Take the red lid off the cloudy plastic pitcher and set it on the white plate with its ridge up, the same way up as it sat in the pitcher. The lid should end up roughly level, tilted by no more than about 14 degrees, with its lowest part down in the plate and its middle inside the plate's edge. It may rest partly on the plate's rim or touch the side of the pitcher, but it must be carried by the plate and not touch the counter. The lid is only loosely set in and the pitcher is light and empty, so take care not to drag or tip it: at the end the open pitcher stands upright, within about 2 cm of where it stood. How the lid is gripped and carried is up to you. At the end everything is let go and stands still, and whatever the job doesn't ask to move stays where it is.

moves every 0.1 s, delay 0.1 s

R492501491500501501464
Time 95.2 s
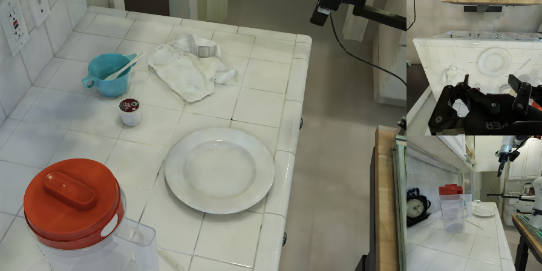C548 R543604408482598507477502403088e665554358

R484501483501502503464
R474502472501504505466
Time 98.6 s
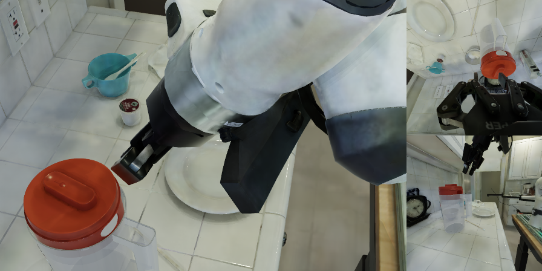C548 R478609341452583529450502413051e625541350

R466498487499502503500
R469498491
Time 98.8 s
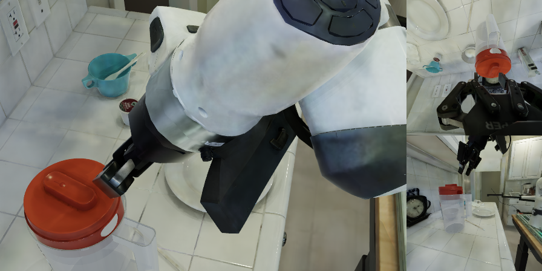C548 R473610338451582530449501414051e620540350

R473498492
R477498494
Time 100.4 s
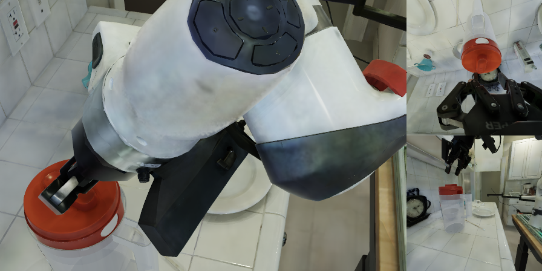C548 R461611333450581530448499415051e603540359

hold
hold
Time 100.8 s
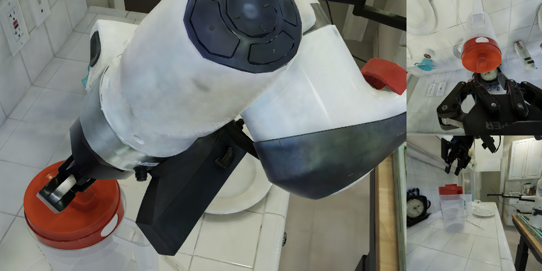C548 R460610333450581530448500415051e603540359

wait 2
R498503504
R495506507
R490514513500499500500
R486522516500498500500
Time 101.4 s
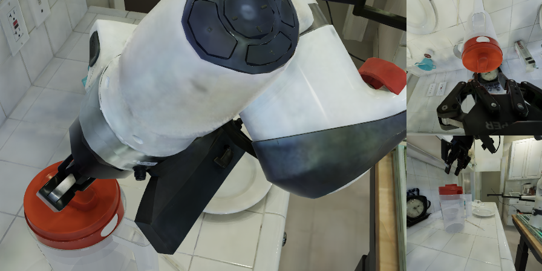C548 R460611335450581531448500415051e602540360

R485530514
R485536510498497501500
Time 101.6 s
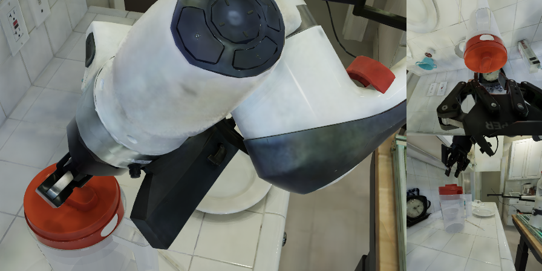C548 R458613338451581532448502415051e600541361

R490529504498497501500
R494521500498498501500
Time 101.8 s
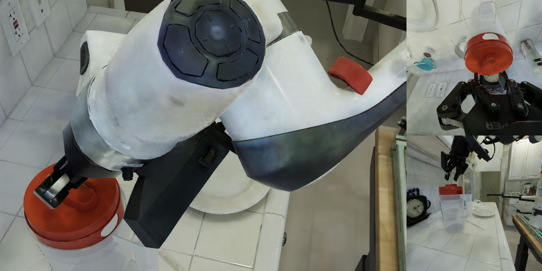C548 R456618340451581532448502415051e597541364

R497512498
R499506497
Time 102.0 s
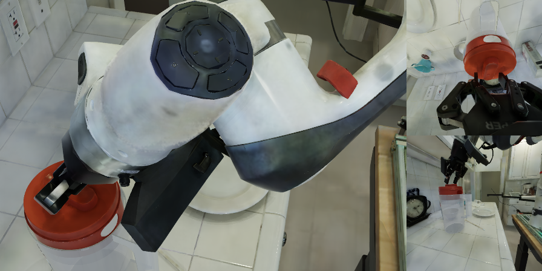C548 R455621340451581531448502414051e594542366

R500504496499498502500
R500504496499498502500
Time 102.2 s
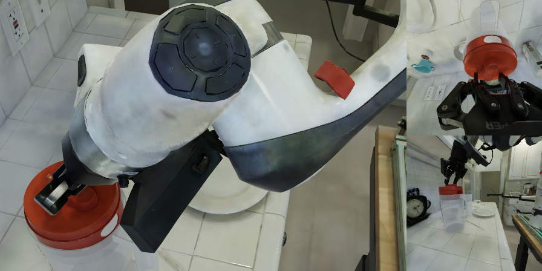C548 R455621340451581531448502415051e594542366

R500504496499498502500
R500504496
R501505496
R501505496499498502460
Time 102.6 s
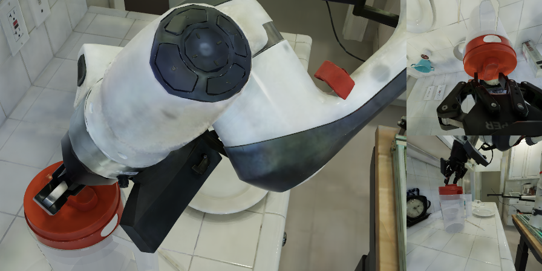C548 R455621340451581531448502415051e594542366

R501504498499499501460
R501502500500499501460
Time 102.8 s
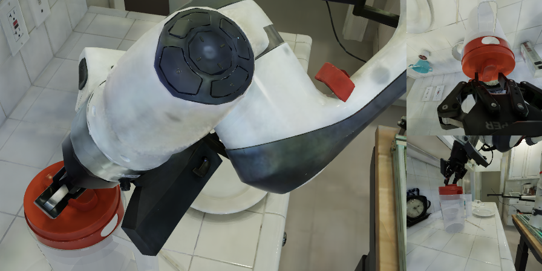C548 R455622339450581530449500414050e594542366

R501499501500500501460
R501498501500500501469
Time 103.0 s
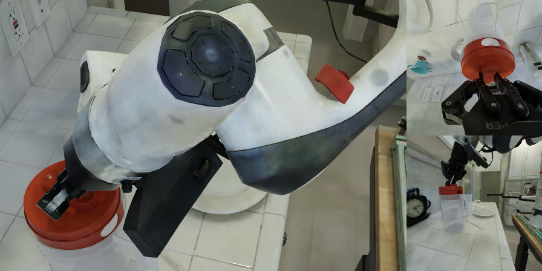C548 R455623339449581529450500414029e594542366

R501498501501500500474
R502498501501500500474
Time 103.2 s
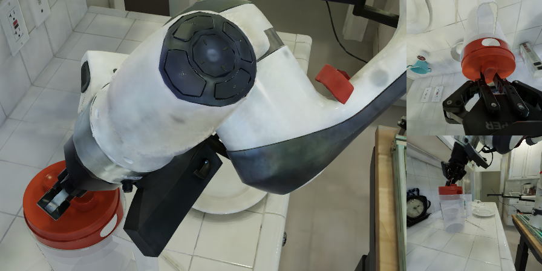C548 R455623339449581529450499414026e594542366

R501498501500500500474
R501498501
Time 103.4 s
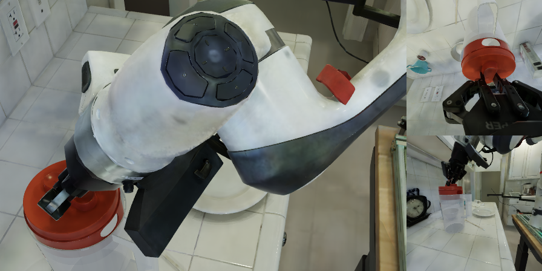C548 R455623339449581529450500413026e594542366

hold
hold
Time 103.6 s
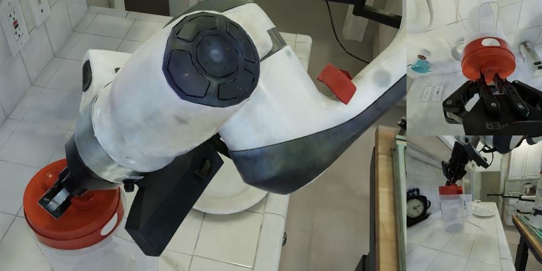C548 R455622339449581530450500414026e595541365

hold
R501497500
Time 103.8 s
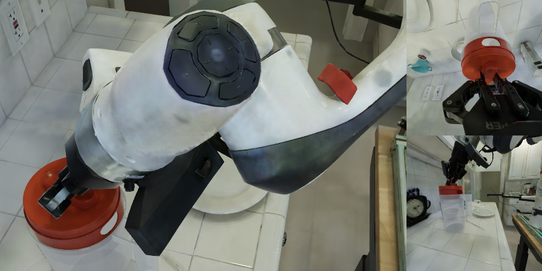C548 R455622339449580530450500414026e595541365

R501494500
R500487500
R500482499
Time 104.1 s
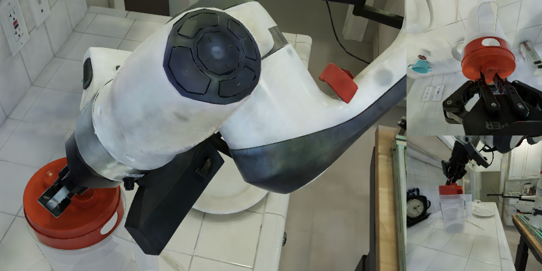C548 R455622340449581530449499414026e595541365

R500474499
R499467500
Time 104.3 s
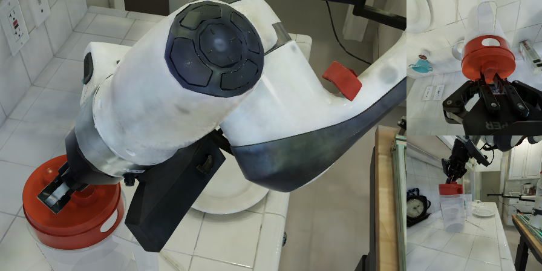C548 R455620339449581529449499414026e596541364

R499473501
R500482502
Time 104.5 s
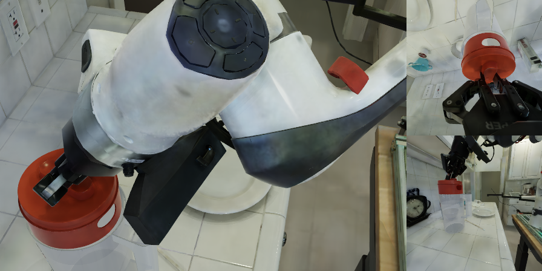C548 R455615339447580529449498414026e598541363

R501493502502500497490
R502498502501500496490
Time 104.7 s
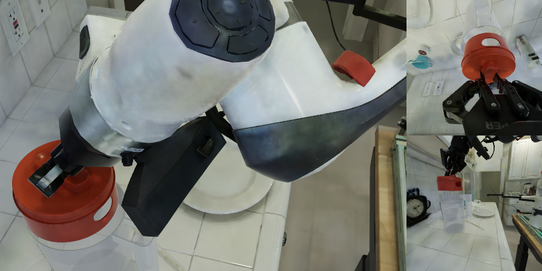C548 R455612339447580529450497414026e599540362

R501500501501500496490
R501499501501500497490
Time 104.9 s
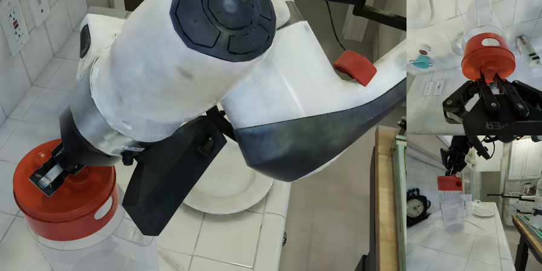C548 R455612339447580529449498414026e600540362

hold
R499500498
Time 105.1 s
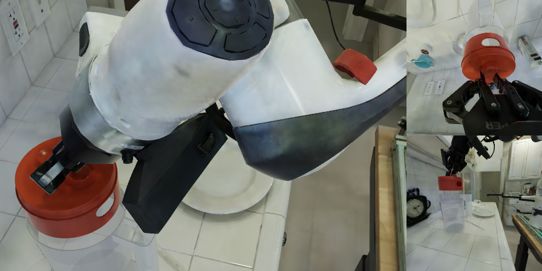C548 R455612340448580530449499414026e600540362

R499501497
R499502496
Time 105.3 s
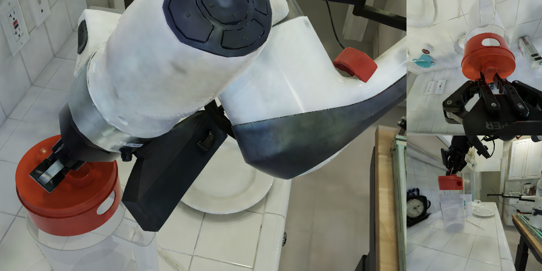C548 R455612340448580531449500414026e600540362

R498502497
R499502498
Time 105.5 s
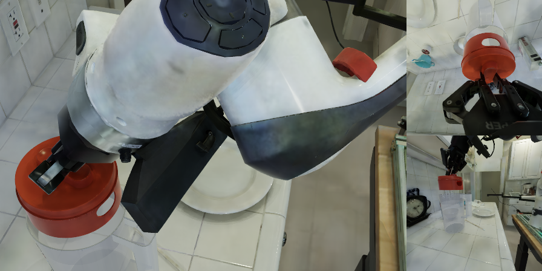C548 R455612340449580530449500414026e599541362

hold
hold
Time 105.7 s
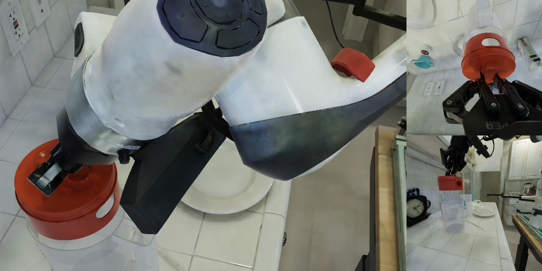C548 R455612339449581530450500414026e599541363

hold
hold
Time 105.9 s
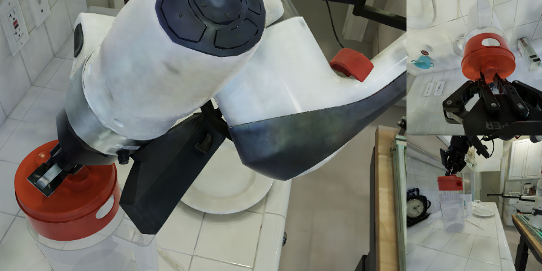C548 R455612339449581529450500414026e598541363

hold
R510497512500502500490
R520495522500504500490
R530494533501505500490
